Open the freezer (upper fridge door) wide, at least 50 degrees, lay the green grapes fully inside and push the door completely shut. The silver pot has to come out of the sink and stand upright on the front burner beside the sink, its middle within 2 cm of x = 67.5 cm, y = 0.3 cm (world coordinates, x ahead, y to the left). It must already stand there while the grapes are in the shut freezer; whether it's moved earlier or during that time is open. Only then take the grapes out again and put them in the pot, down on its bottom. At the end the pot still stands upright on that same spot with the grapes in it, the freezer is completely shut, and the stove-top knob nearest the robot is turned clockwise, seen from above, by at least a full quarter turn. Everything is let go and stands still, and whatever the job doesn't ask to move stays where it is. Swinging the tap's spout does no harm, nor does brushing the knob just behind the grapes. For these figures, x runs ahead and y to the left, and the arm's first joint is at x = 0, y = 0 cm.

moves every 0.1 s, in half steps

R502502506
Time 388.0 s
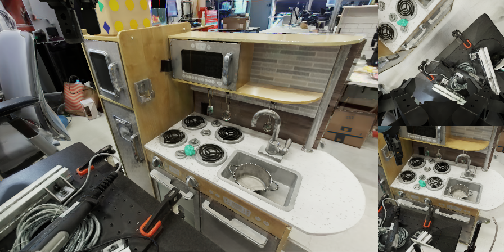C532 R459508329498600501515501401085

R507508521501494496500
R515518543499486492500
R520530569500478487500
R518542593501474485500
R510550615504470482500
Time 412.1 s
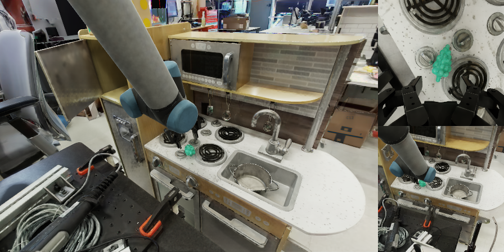C532 R493609392517598509586481547063

R503506501
R503506501
R501506502
R501506502
R503506501
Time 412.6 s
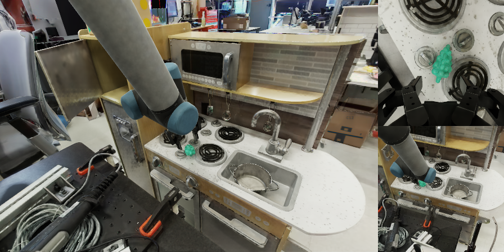C532 R493610392517598509586481548063

R503506501
R501506502
R501506502
R501506502
R501506502
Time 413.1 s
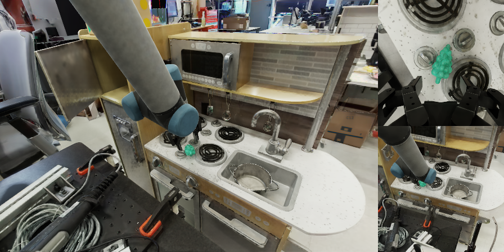C532 R493612392517598509586481548063

R501506502502498499500
R503506501
R501506502
R500506500500500500494
R501506502500500500494
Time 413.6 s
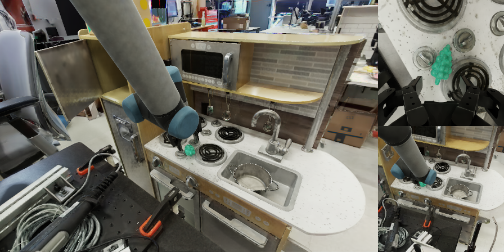C532 R494613392517598509585481548059

R501508502500498500494
R501508502
R501506502
R501506502
R501506502
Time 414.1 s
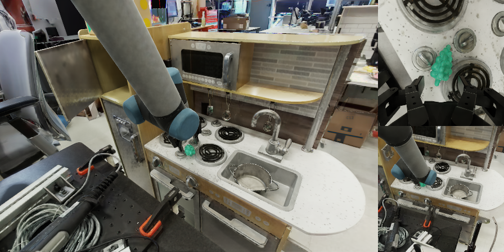C532 R494614393517598509585481549056

R501506502
R501506502
R501506502
R501506502
R503506501
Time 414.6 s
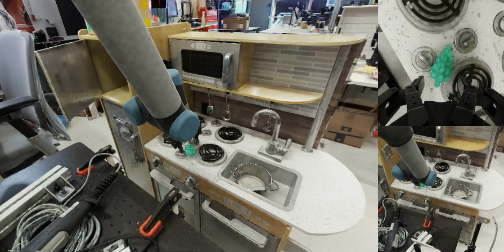C532 R494615393517598509585481549056

R503506501
R503506501
R501506504
R501506502
R501506502
